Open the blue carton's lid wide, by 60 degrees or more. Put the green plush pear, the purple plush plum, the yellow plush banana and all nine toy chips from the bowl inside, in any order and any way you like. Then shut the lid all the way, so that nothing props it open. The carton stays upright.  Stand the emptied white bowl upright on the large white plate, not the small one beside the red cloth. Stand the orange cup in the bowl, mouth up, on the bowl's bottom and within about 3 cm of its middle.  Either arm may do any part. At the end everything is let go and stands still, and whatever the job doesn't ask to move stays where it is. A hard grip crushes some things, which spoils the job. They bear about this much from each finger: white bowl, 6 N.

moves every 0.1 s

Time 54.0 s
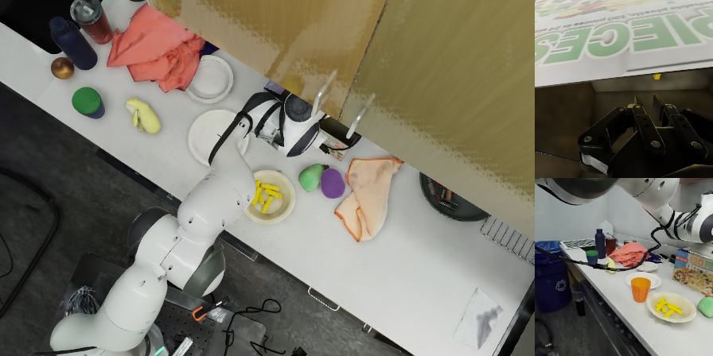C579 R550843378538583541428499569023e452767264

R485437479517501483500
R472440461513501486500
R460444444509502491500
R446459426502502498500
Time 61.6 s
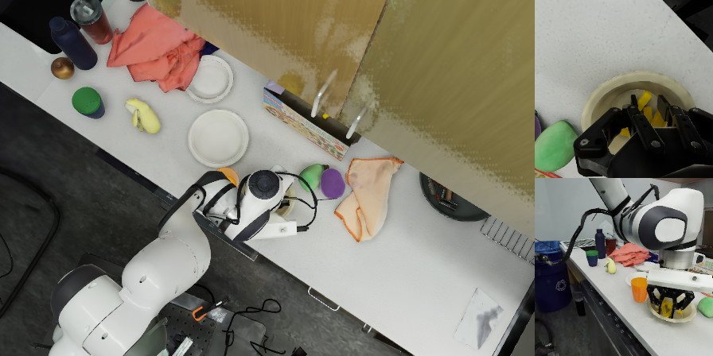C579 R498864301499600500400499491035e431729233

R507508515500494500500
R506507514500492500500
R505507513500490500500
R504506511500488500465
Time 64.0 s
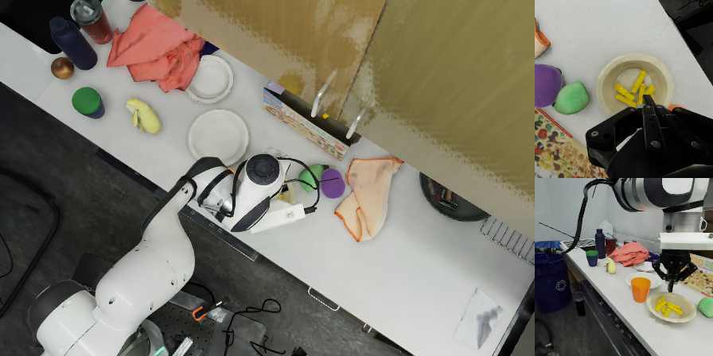C579 R498843305500600500404500473000e424725227

R503503501
R503502500
R502501499
hold
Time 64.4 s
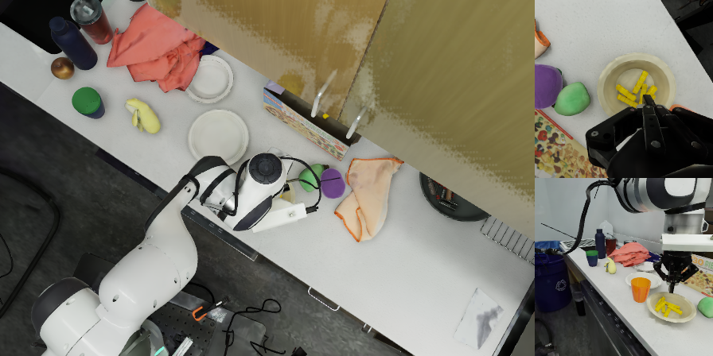C579 R499844305500600500404500474000e425726227

hold
hold
hold
R503508500500502500531
R507517501500504500531
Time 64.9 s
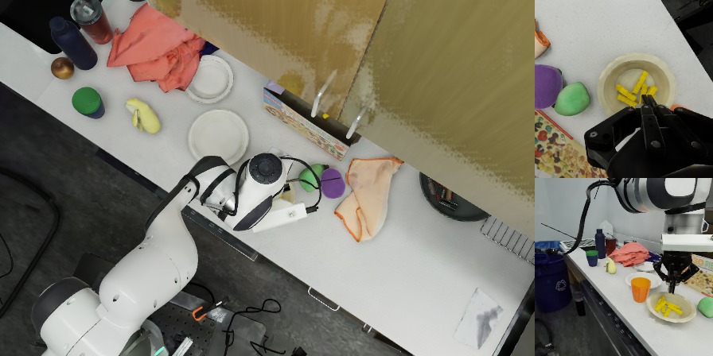C579 R499844305499600500403499474008e425726228

R506529498500507500527
R506538496500510499518
R504541496501509499510
R502540494501507498500
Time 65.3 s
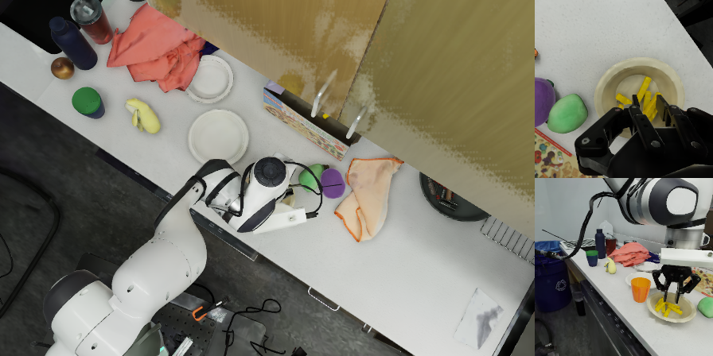C579 R500853304498600499402498480031e429728231

R499533493501505498500
R496527491501504498500
R497517493502503497500
R498509495502502497500
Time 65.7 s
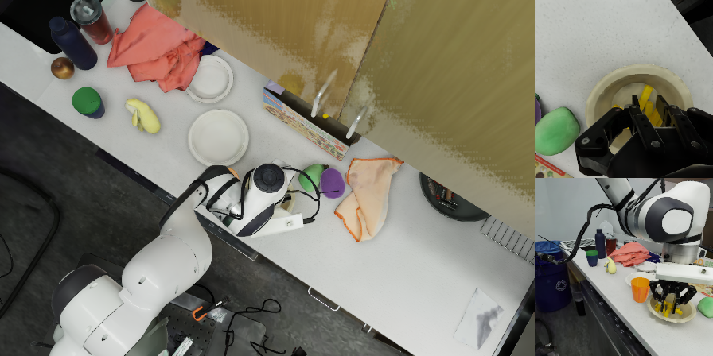C579 R499861302497600498402497482031e431729233

R500504497502502497500
R501501498501502497500
R501501498501502498500
R501501498501502498500
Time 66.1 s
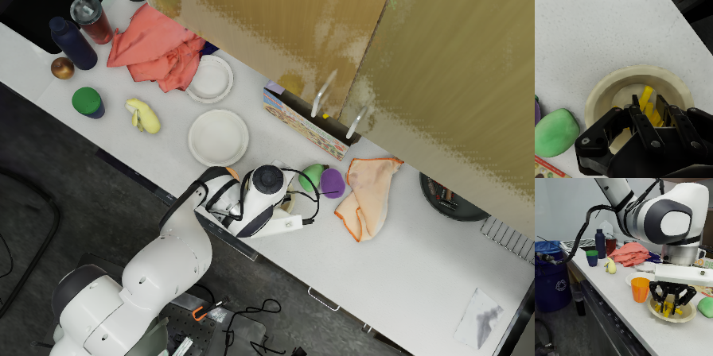C579 R499862302498600499402498483031e431729233

R500501498
R499500498
R498499499
R498498499
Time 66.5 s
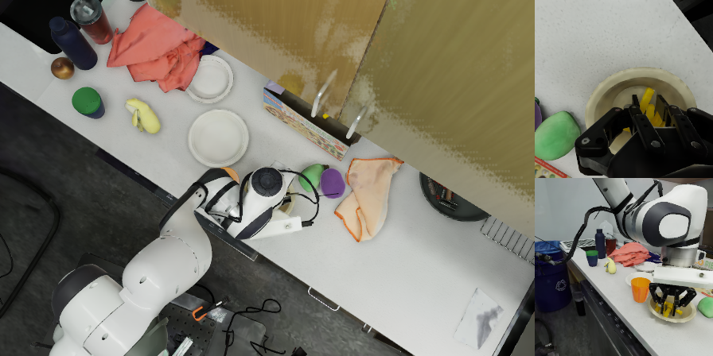C579 R499862302499600500401499484031e431729233

R499497499
R500497499
R500498499
hold
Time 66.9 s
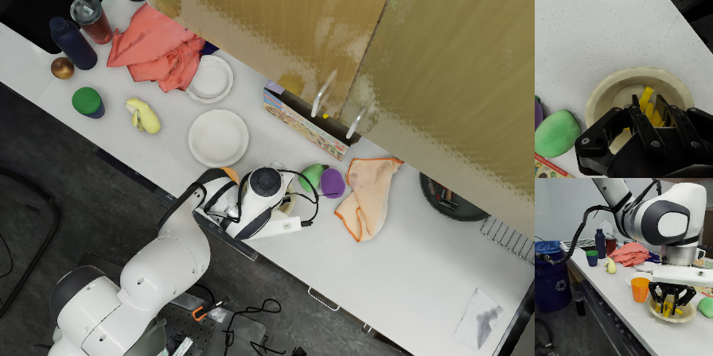C579 R499862302499600500401499484031e430729232

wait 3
R502503501
R503505502
R503508502
R503510502
R501512501
R501513501
R501512501
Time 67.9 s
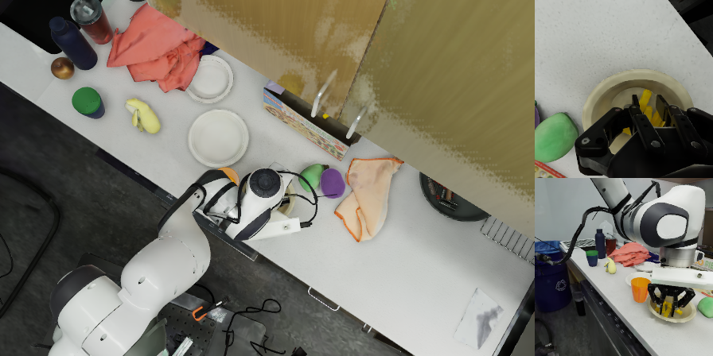C579 R498863301499600499401499484031e431729232

R502510502
R502508504
R501507505
R501507508501499499500
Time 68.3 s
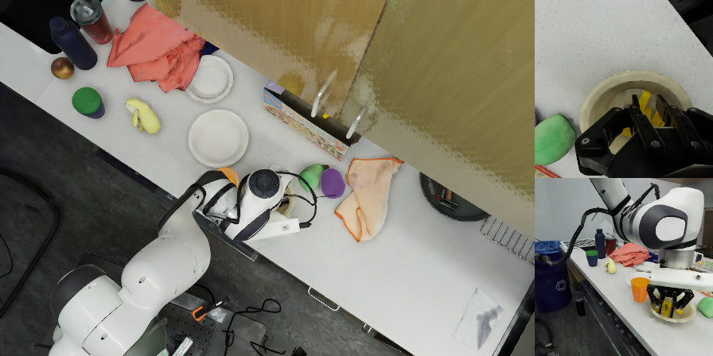C579 R498864301499600499401499484031e431729233

R502508510501498499500
R503509512500496500500
R505509514500495500500
R506508512500495500500
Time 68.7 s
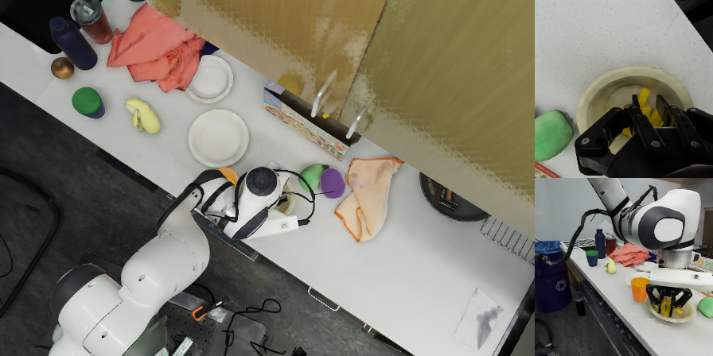C579 R497864302500600499402500482031e431729233

R507507511500496500500
R506507510501497500469
R506506509501497501469
R506506508501497501472
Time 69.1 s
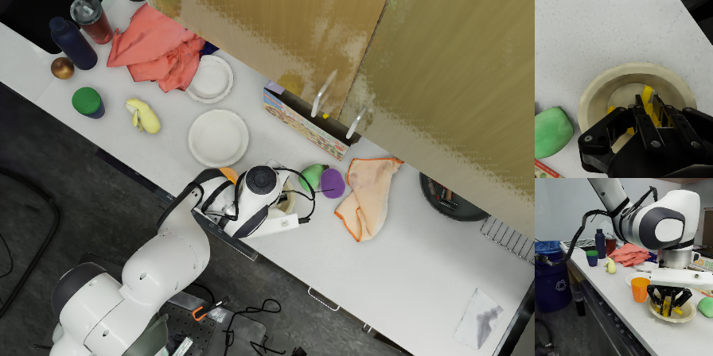C579 R497864303501600499402501481022e431730234

R505506508500497501479
R505506507500498501479
R504506506500499501479
R503506505
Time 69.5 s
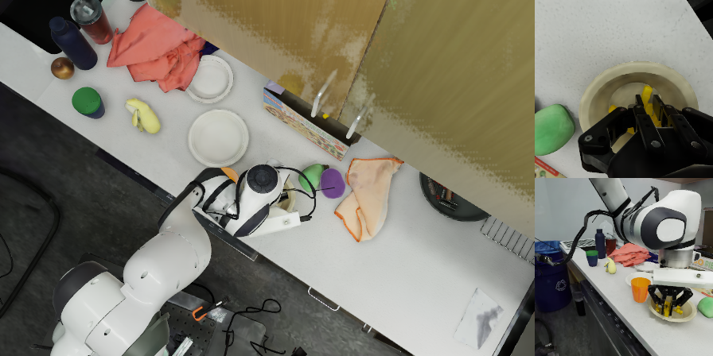C579 R498864304501600499402501479021e432730234

R502506505
R502506504
R502506504
R501497503
R499487501
R499471501
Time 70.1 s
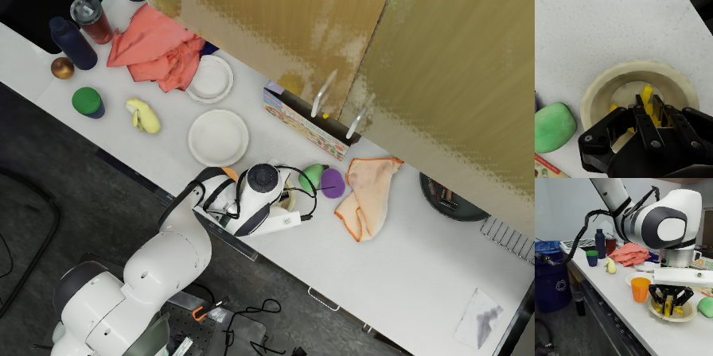C579 R499864305501600500402501479021e431730234

R498457499
R497446498
R496440497
R494449496
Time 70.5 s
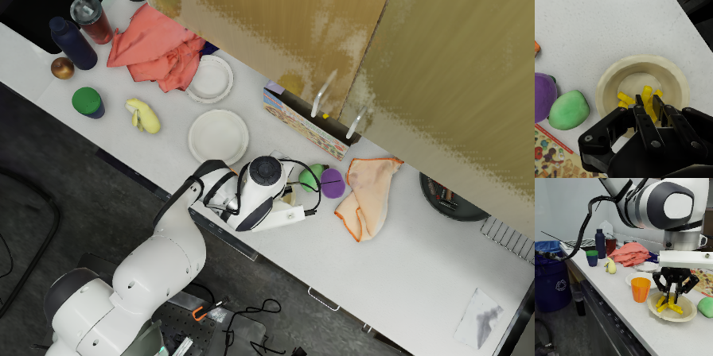C579 R500851306502600500402501479021e428728231

R493460495
R492476495
R492487495
R492493495
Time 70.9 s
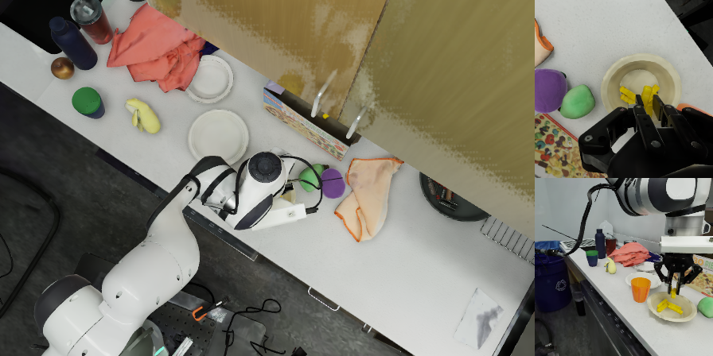C579 R501845306502600500402502479021e426726228

R492494495
R492494495
R493494496
R494494498
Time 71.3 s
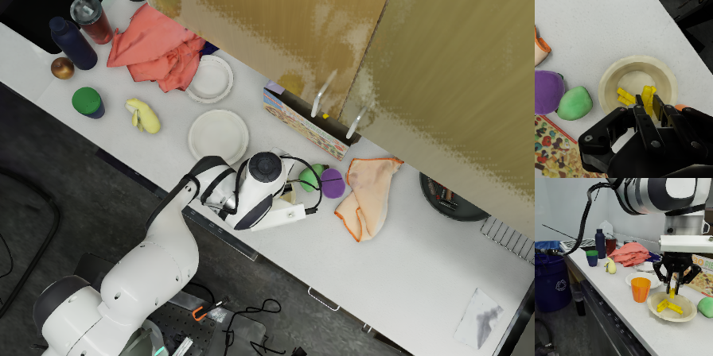C579 R500844305501600499402500478021e425726228

R496495499
R497498499
R498500499
R499502498
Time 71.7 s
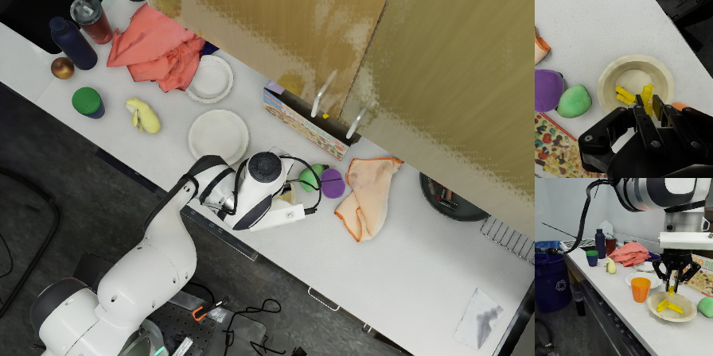C579 R499843305500600499402500479021e424726227

R499503498
R500502499
hold
hold
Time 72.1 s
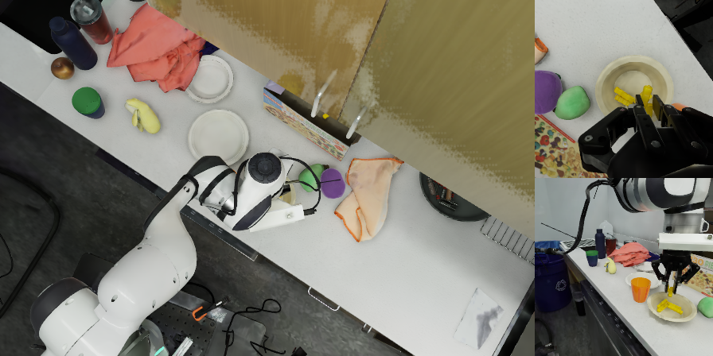C579 R498843305499600499402499479021e424725227

hold
R505494506504504499490
R509487512507508498490
R515478522512514496490
R519471528515519495490
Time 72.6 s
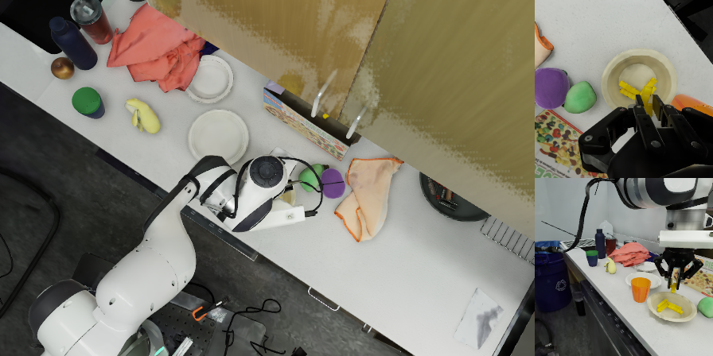C579 R501840308501600507401502486021e424725226

R522468533517523494490
R523467534518525494490
R523469535518525495490
R523471535519525495490
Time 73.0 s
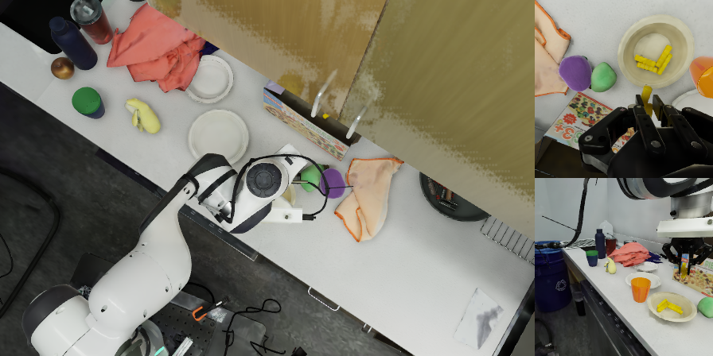C579 R507830318511596524401509509021e422724224

R523474536519525496490
R522476537519525496490
R520479537519525496490
R519482538519525496490
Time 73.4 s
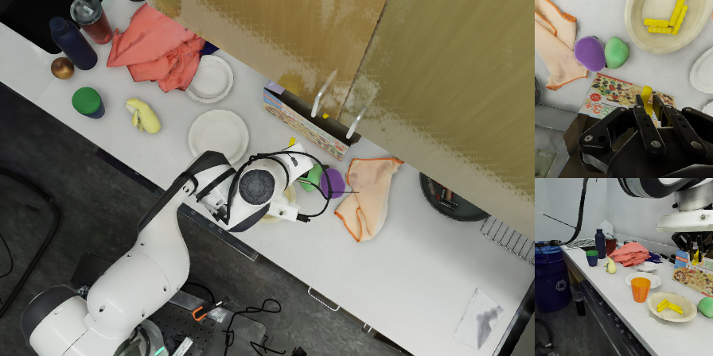C579 R515820327524589539407510534021e421724225

R519486539519525496490
R520490540519525497490
R525494545519524496490
R531497549518523495490
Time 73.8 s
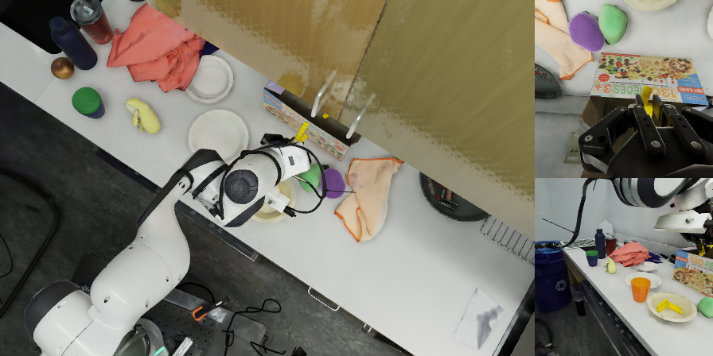C579 R521814337539579548419505558021e423726228

R541502562516518495490
R550506575514513495490
R558512584510508495490
R563516589507505495486
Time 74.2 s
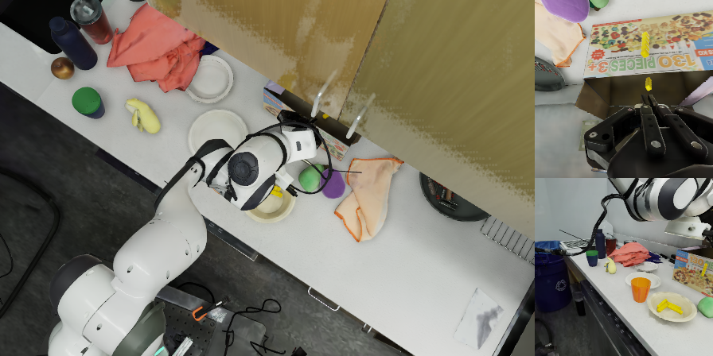C579 R532813353548570552427499569003e431732240

R556533581502502497495
R549547571498501500500
R535562552491501507500
R525569539486501512500
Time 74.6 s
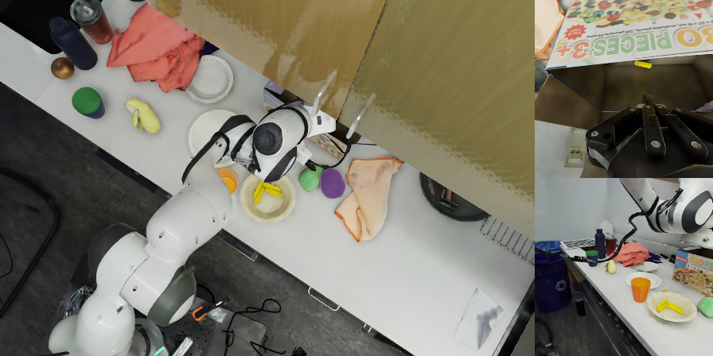C579 R544826368547573549428500569000e442746254

R517567528484501515500
R512563522484501516500
R509558519486500514500
R507556517488500511500
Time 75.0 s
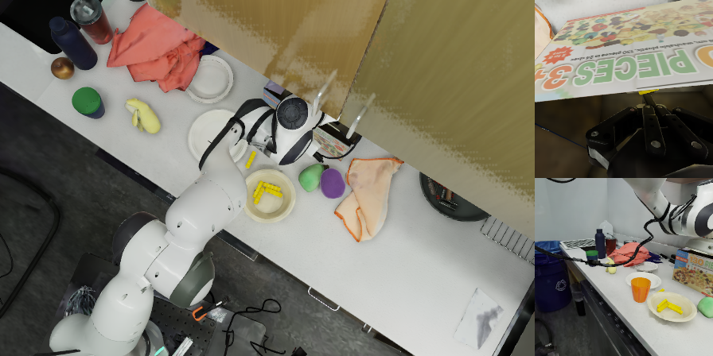C579 R546842371535587536429500570000e449759261

R506547515492499508500
R505539514494499505500
R503527511496499503535
R502518510497499502535
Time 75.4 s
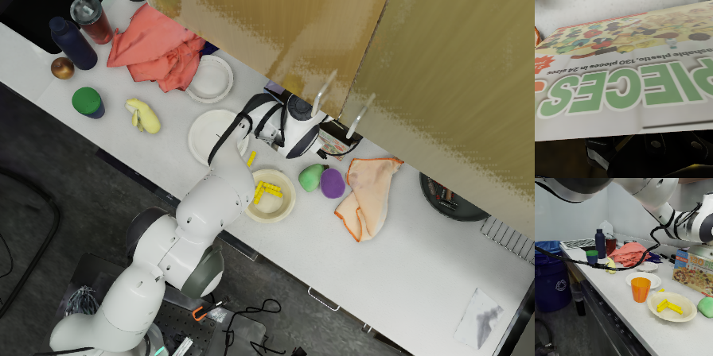C579 R547850373530590531429500571008e452767264

R501512508498499501531
R500510507499499501522
R499511505499499501513
R498512504
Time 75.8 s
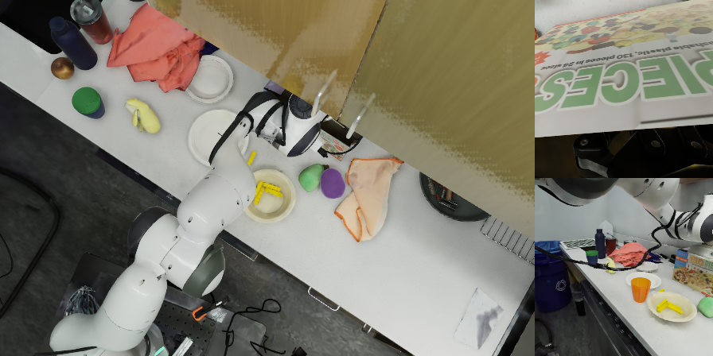C579 R548851373530590531429499570035e452769265

R499511504
R500508503
R500504502
hold
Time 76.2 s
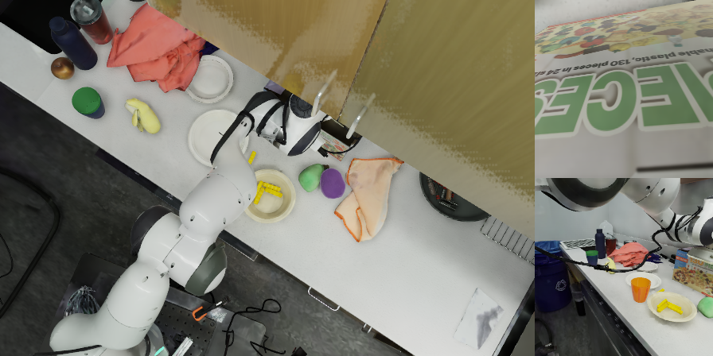C579 R548854374529591530429499570035e453772266

R500498500
R499497500
R499498499
hold
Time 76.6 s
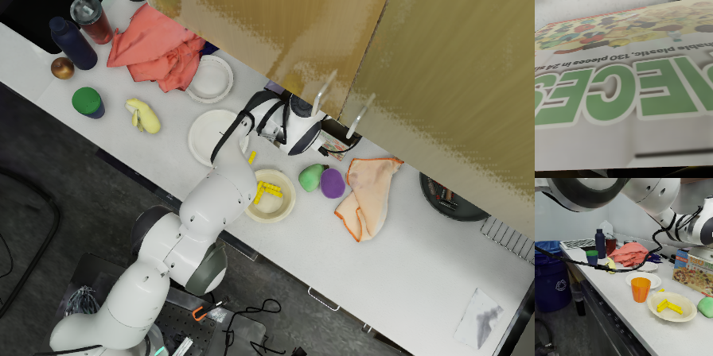C579 R548853375529591531428499570035e453772266

hold
hold
hold
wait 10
R499487500502500498500
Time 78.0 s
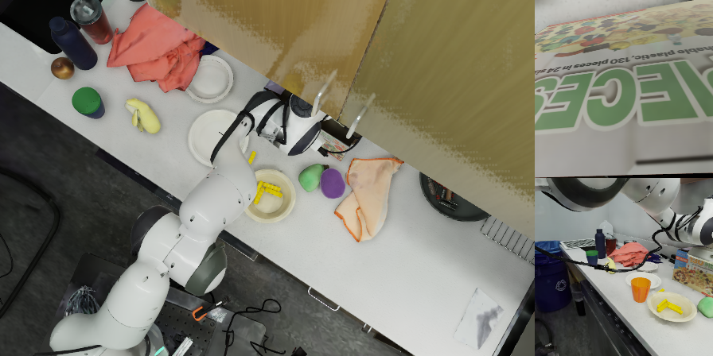C579 R547853374529591530428499570035e453771266

R500476500504500496500
R499458499509500490500
R499445498514500486500
R494439491517500482500
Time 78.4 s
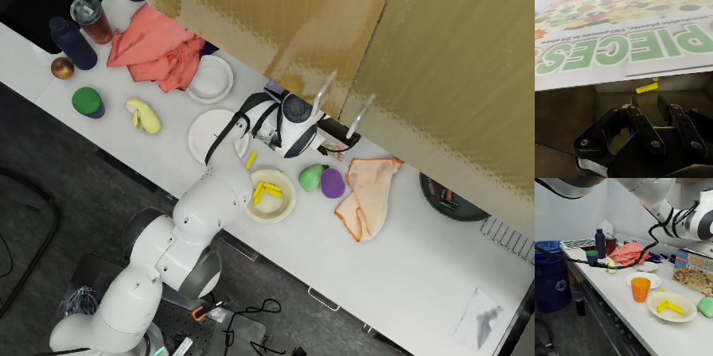C579 R549841376537584540428499569035e450763263

R489437483519500481500
R475442463514501485500
R462447447509501491500
R448463430502501498500
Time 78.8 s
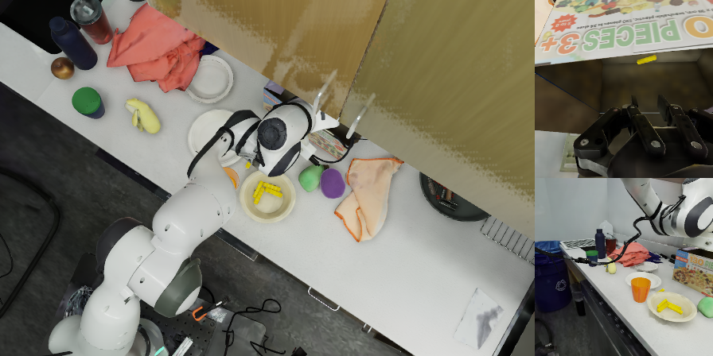C579 R544824369549570551428500569035e441747255

R439477420498501502500
R438492416495507508500
R440503418494513512500
R448510431495520516527
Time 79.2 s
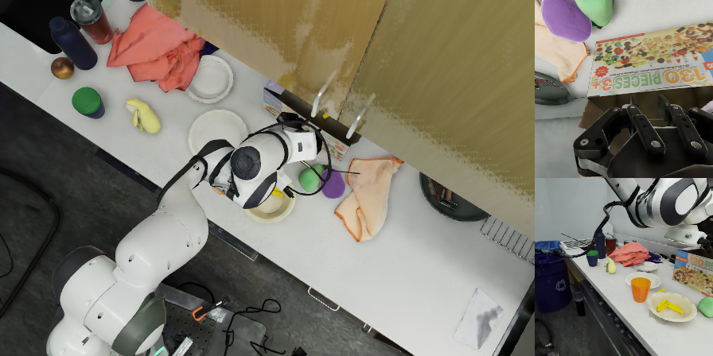C579 R529822346547577544434498575037e429732240

R457513443495523518527
R468512456495526519523
R478510464496527518515
R485508471496528516506
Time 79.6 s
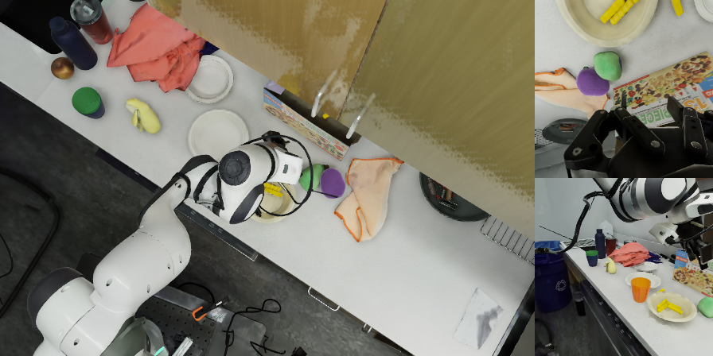C579 R517828330537588528456490589062e422726232

R489508474496528515500
R491508476495529515500
R492508477495529515500
R493507479496530516500
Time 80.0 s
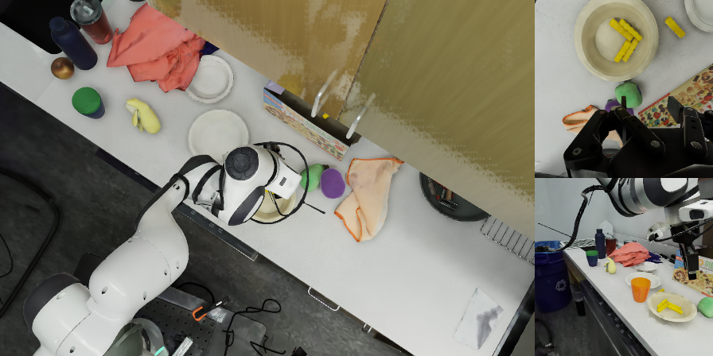C579 R511834319526596514484490598062e421725230

R494506481496530515500
R495505483496530515500
R496505483496530515500
R498505486496528513500
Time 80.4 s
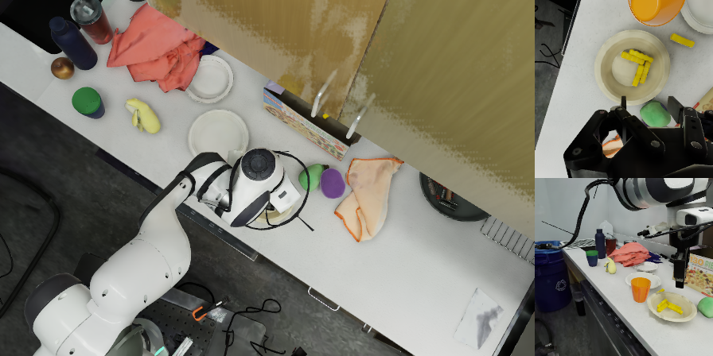C579 R505838310509599504514494599062e422725229

R502505488496526511500
R506503494497521507500
R510502499497517505500
R513499504498511502500
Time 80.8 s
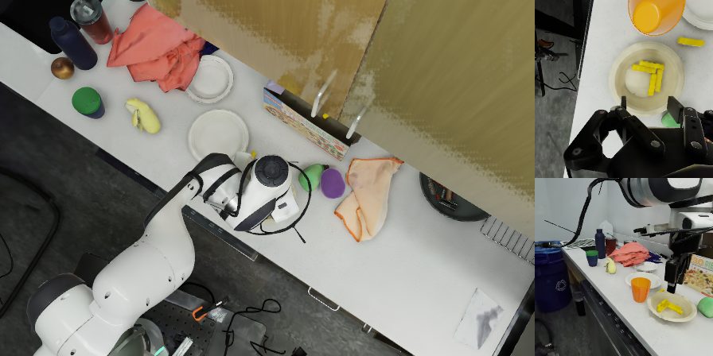C579 R501840305499600502532499595062e422725229

R515497508498507499500
R516496510498505498500
R516496511498505497500
R516496511498504497500
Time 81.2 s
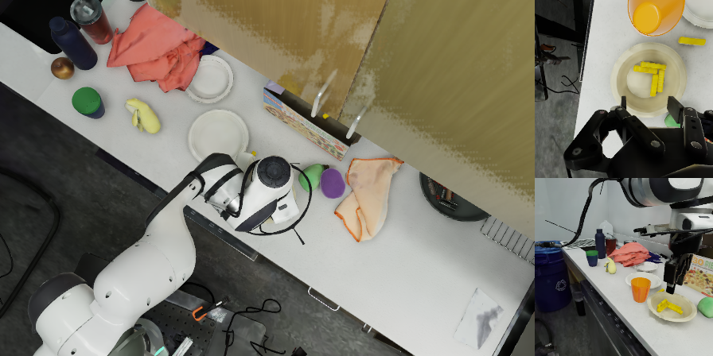C579 R501841305498600501534500594062e423726229

R516496511499504497500
R515496510499503497500
R513495508499502498500
R509495505
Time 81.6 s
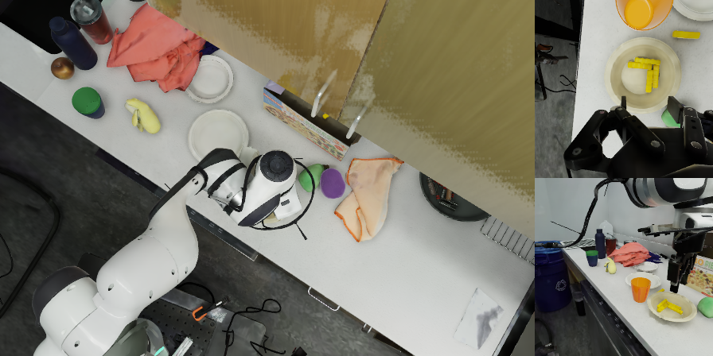C579 R504840307499600500537500593062e424727232

R506496502
R503498499
R500499497
R499499497
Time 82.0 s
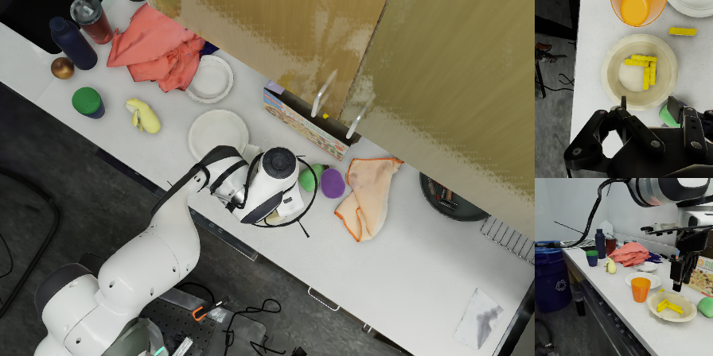C579 R506840308500600500537500593062e424727233

R498499498
R498499498
R498499498
R498499498
R498499498
R498499499
R498499499
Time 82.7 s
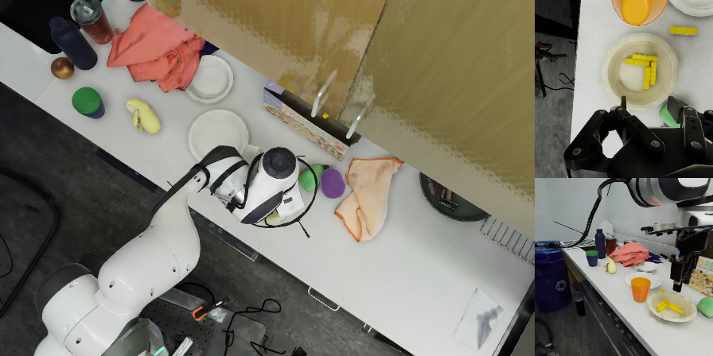C579 R506840308500600500537500593062e424727233

R499509508502500499472
R501519516504500499472
R499535525507501497475
R497549532509502497485
